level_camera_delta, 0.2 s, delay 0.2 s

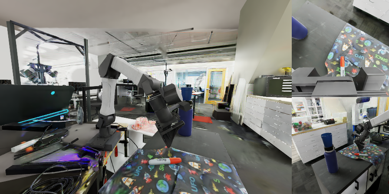R 88 231 394, 48 88 5, 10 0 -100, 44. Camera 319, 0 11 99, 100 -1 0

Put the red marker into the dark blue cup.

R492518489501499502499
